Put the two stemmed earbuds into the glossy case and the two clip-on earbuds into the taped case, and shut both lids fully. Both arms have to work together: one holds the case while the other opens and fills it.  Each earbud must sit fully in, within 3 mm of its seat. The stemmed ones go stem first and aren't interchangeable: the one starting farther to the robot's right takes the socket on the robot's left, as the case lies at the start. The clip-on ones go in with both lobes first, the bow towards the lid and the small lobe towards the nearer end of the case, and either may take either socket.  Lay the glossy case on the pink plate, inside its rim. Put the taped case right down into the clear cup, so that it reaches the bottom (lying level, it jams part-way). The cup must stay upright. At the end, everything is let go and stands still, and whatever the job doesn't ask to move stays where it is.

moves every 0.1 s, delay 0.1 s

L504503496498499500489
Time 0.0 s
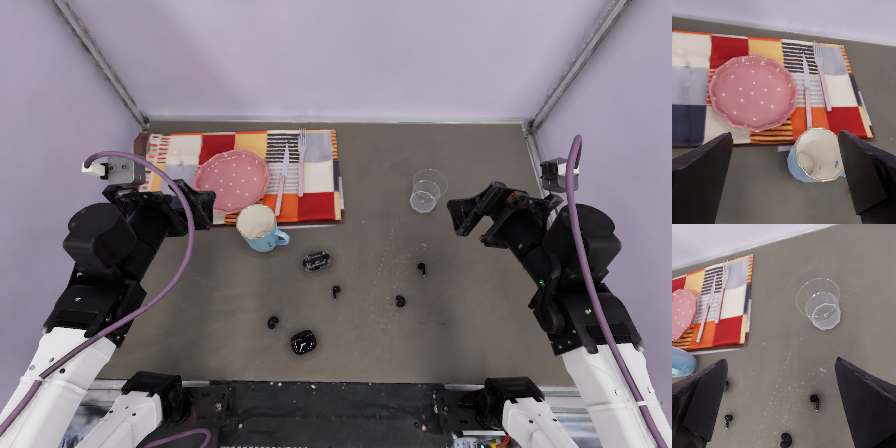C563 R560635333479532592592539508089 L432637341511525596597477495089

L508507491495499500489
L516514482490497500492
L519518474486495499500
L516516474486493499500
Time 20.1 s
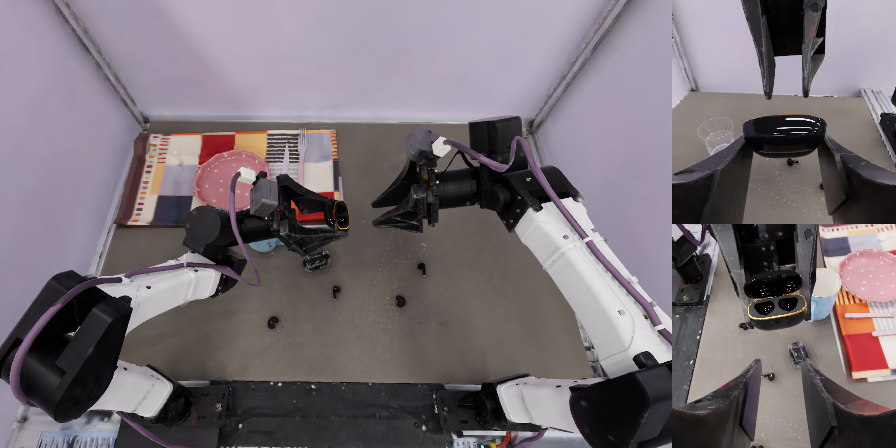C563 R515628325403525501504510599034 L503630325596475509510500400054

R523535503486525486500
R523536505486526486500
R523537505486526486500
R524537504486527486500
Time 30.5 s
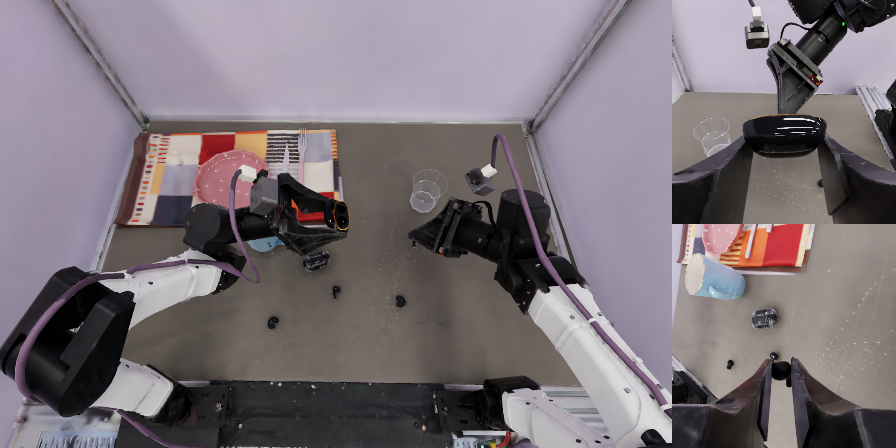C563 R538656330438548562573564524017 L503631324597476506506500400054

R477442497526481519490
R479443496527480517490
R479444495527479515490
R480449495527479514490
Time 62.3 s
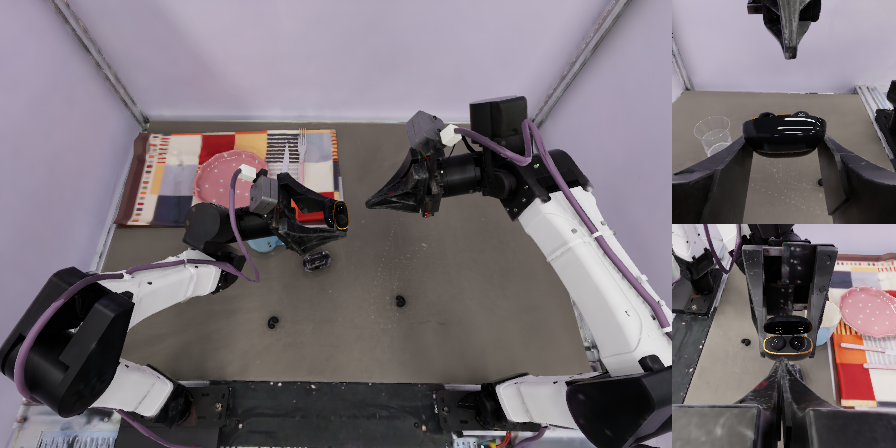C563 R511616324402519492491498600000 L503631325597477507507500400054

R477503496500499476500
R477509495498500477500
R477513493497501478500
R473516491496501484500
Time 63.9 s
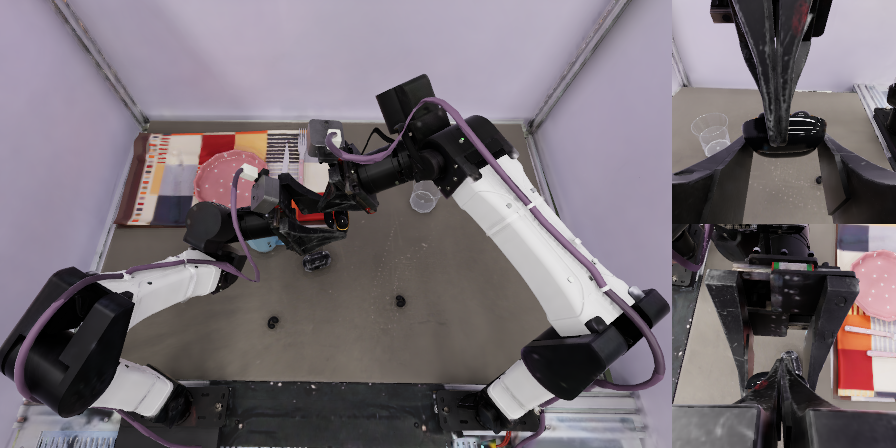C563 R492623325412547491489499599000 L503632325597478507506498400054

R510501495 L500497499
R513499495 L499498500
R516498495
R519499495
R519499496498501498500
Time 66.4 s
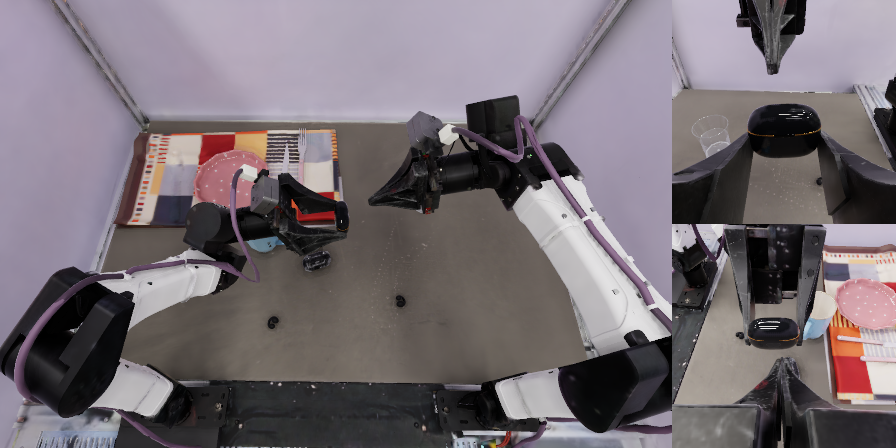C563 R513621327402518492492500600000 L503631324597477506506499400054

R500496492499498504500
R500496494500498503500
R500497497
hold
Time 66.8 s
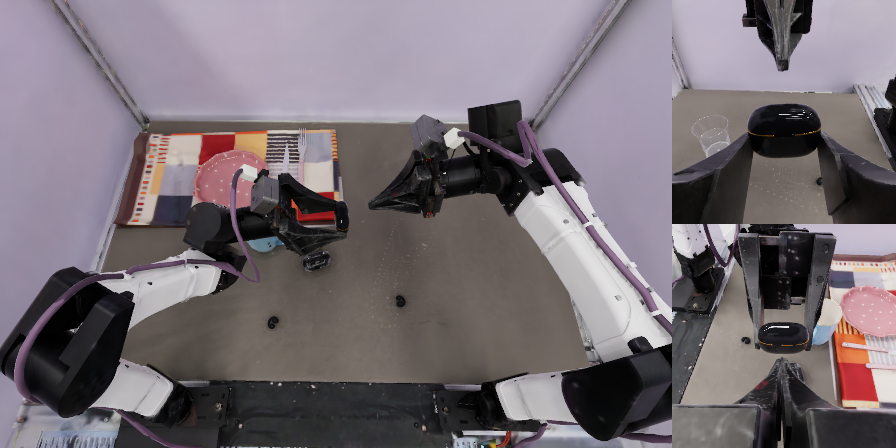C563 R513620325402514489489500599000 L503631324597477506506499400054

hold
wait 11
L498502503498498501490
L496504507496496502490
L490510517491492506490
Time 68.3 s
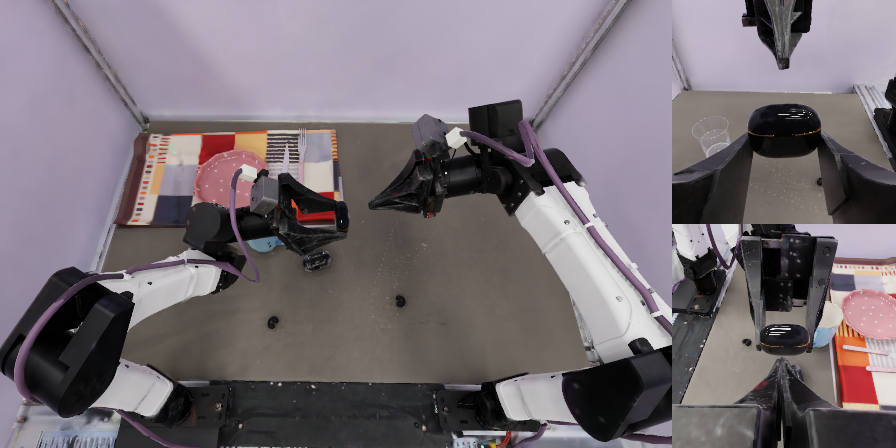C563 R513619325402513489489499599000 L503631324597477506506500400054

R500502501 L486517527487488509490
R500502501 L482523535482485512490
R500502501 L481528540479483513490
L480533541476482514490
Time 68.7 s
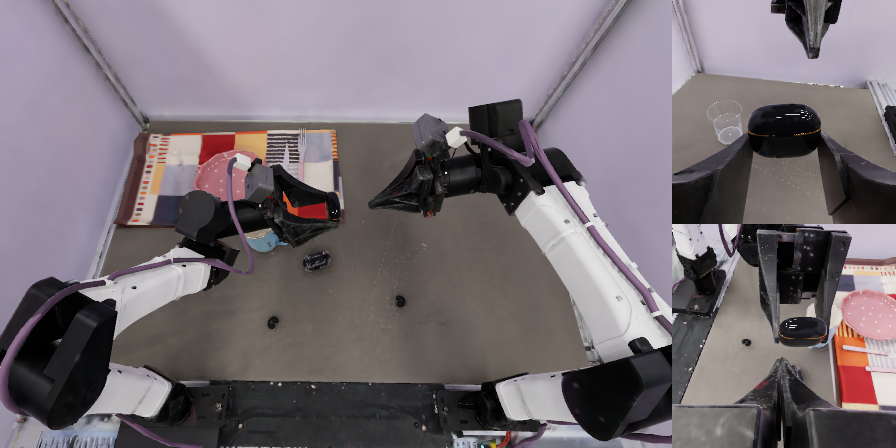C563 R513619325402513489489499599000 L499632329597482514513495401054

L479536540476481515490
L477538539475481516490
L475537537476481516490
L472537534476482516490
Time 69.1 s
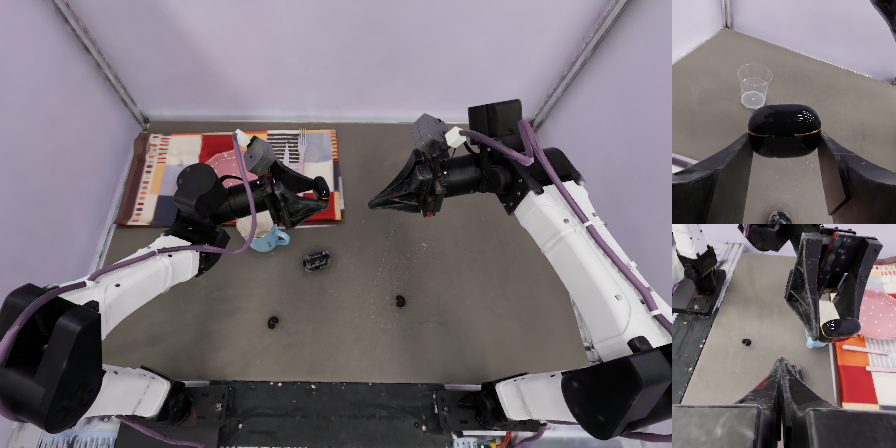C563 R513619325402513489489500599000 L493638343594500534533478408054

L470539532476482516490
L469542530475482516490
L469545529474483516490
L468549528473483516490
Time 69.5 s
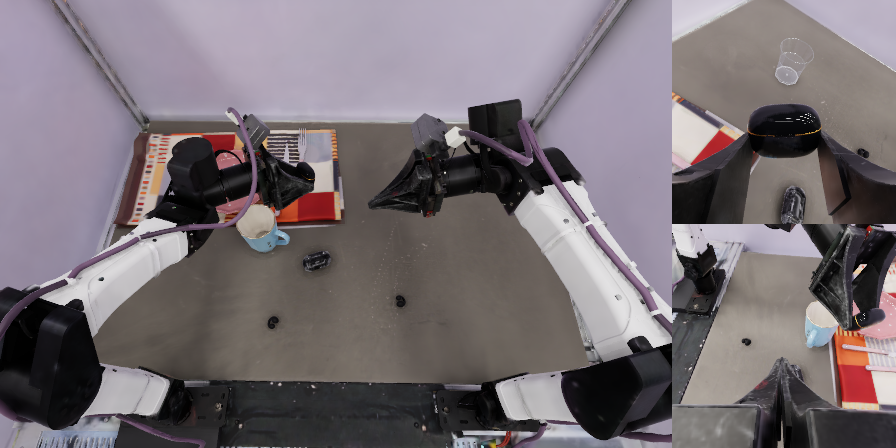C563 R513620325402514489489500599000 L484641354586517549552469420054

L466552525472483516490
L465551522473483516490
L464549519473483516490
L464547516473484516490
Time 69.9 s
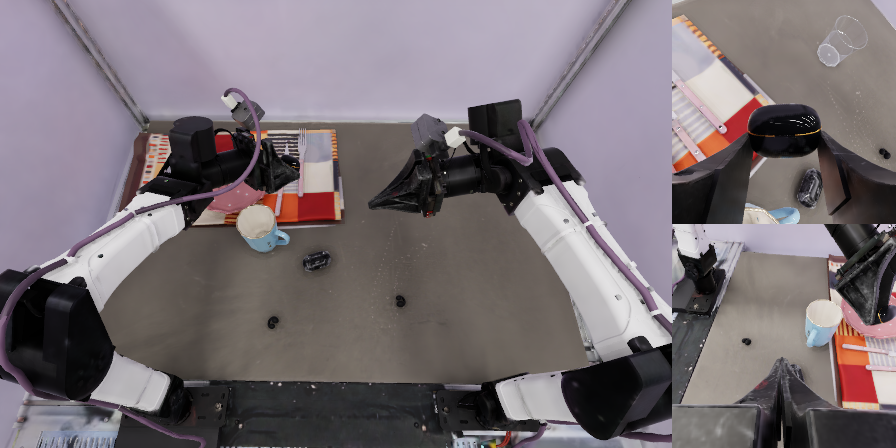C563 R513620325402514489489500599000 L475649364572538557569463438054

L462546514473484516490
L461546510473484516490
L460546508473484516490
L460546505473484515490
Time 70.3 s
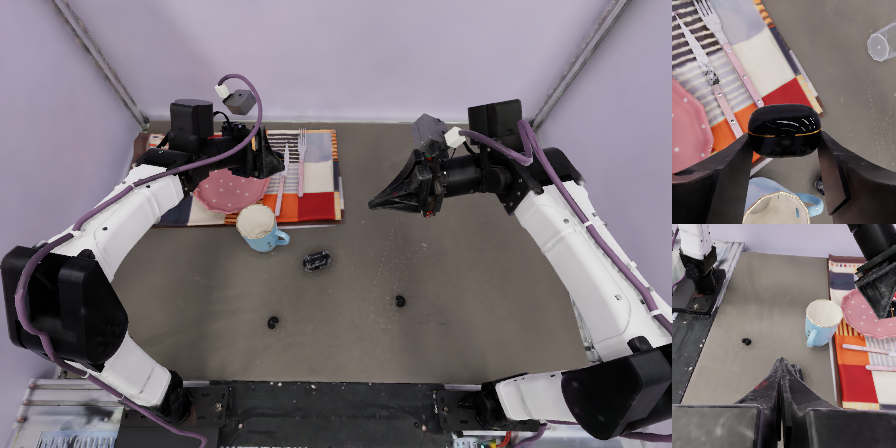C563 R513620325402514489489500599000 L465656372556557559583463457054

L461546503473483515490
L461545500473483515490
L461544498472483515490
L461543496472482514490
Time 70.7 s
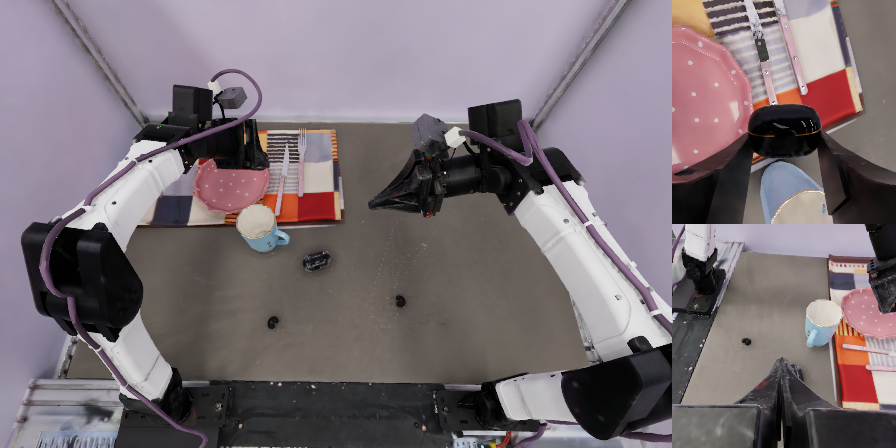C563 R513620325402514489489500599000 L454663377538574555592469477054

L461542494472481514490
L462542490472481513490
L466539487473483512490
L472535484476486510490
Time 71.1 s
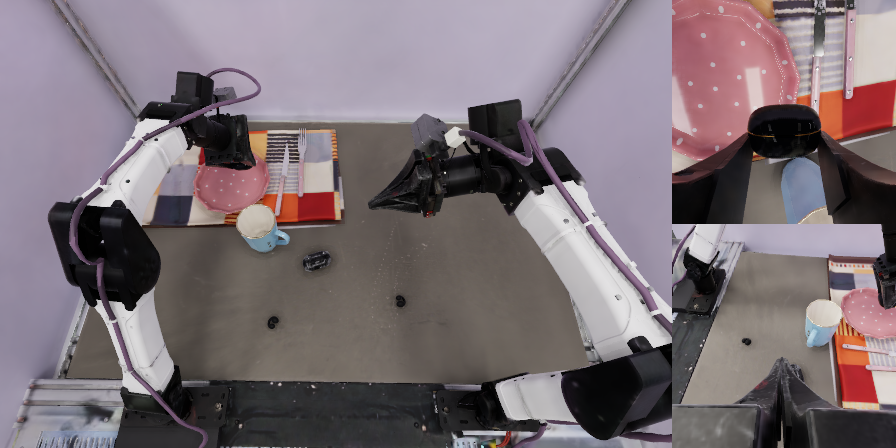C563 R513620325402514489489500599000 L445669382522585547597478495054

L476531482478488509490
L480528482480490507490
L483525483482491506490
L485524484484492506490
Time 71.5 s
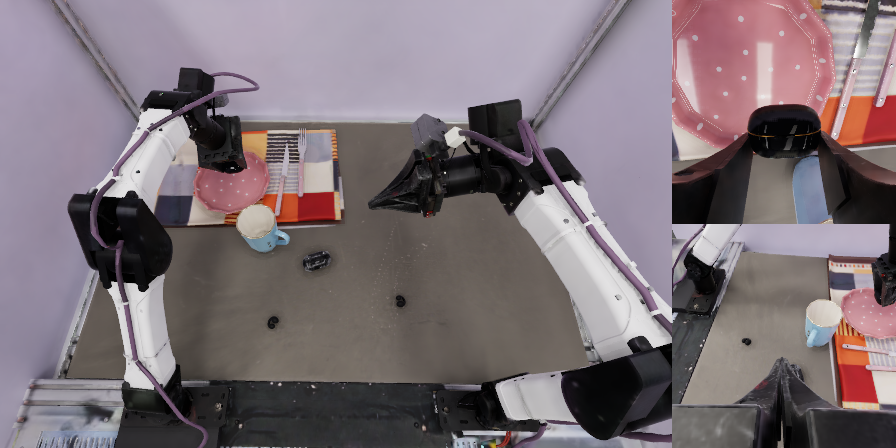C563 R513620325402514489489500599000 L438674382510592537599486508054

L487523483485492505490
L490521484486494504490
L490521485486494504490
L489521485486494504490
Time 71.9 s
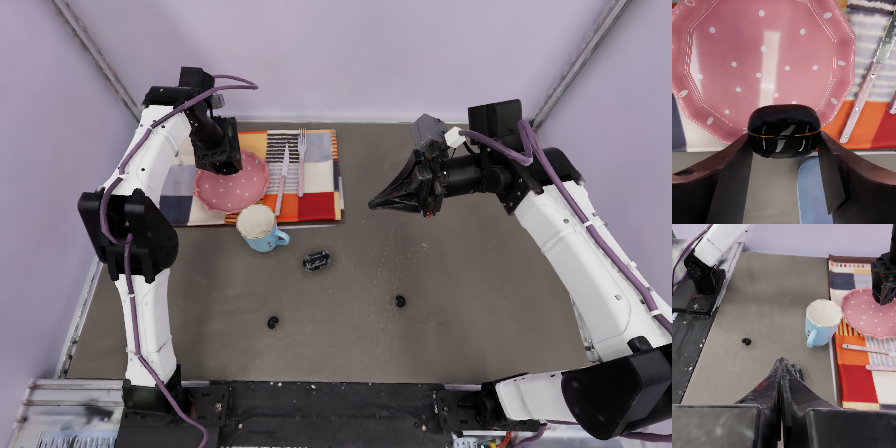C563 R513620325402514489489500599000 L434676383504595532598491515054

L489521485487494504490
L492521483487495503490
L495519483489496503490
L497517484490497502490
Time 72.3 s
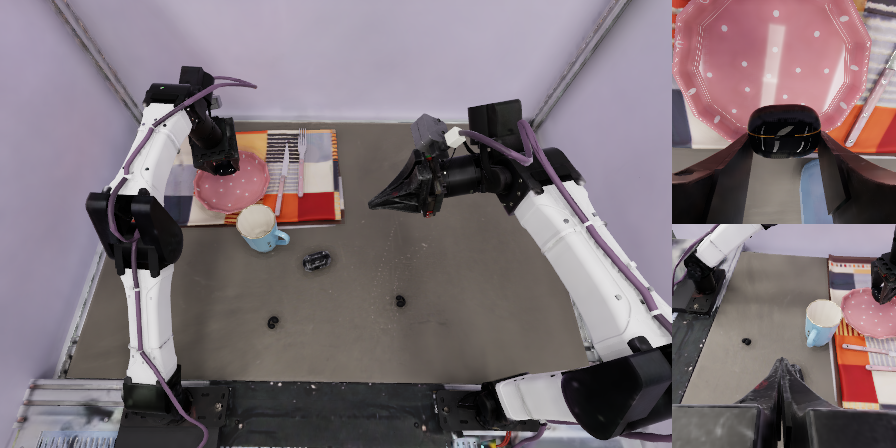C563 R513620325402514489489500599000 L432677383501596528598493519054

L498516485491498502490
L498516485491498501490
L498516485491498501490
L498515487491498501490
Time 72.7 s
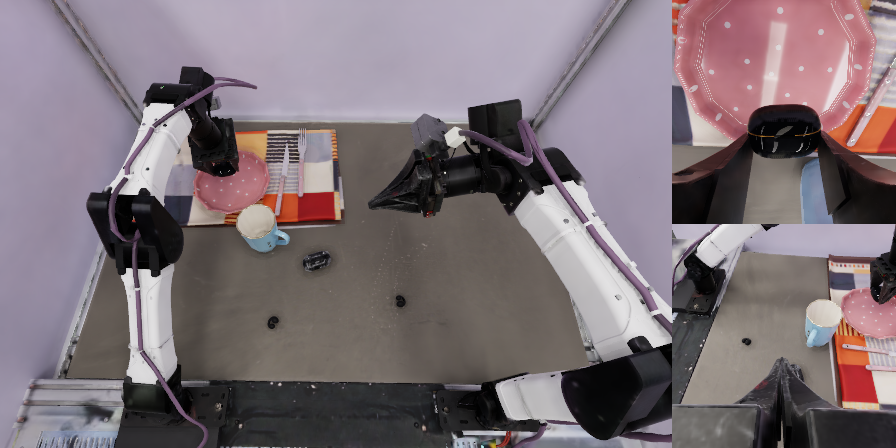C563 R513620325402514489489500599000 L432677382500596528598494520054

L499514489493499501490
L499510493495500501490
L500501498
L500497500
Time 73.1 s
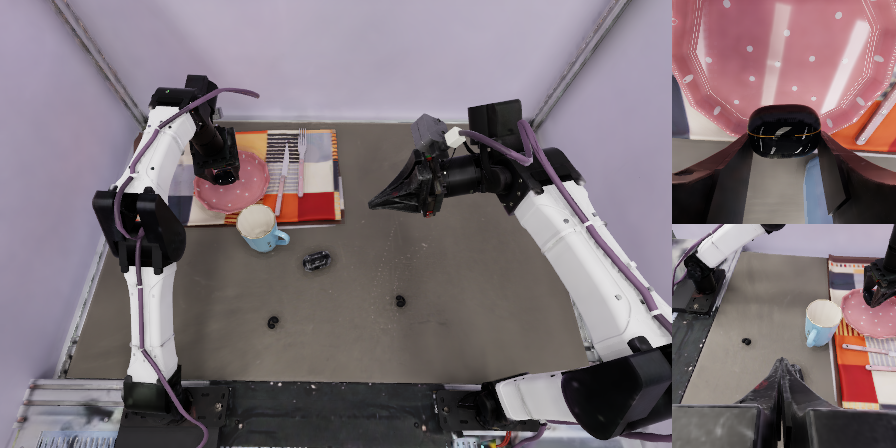C563 R513620325402514489489500599000 L431682379499598519598497521054

L501497501
L501497502
L501497502
L501497502
L501497502
L501497502
L501497502
L501497502
L501497502
L501497502
L500497502
L500497502
L500497502
L501497502
L500506502
L500515502
L500523501
